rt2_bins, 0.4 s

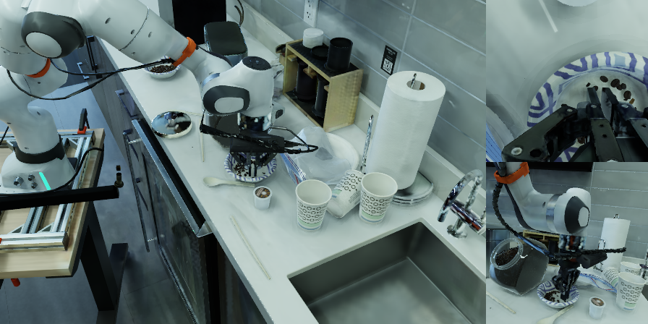R 600 -95 27, -1 0 -100, -100 8 1, 11. Camera 506 -1091 921, 5 76 -65, 100 -6 0

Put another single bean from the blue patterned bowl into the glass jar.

0 128 128 122 128 128 128 223
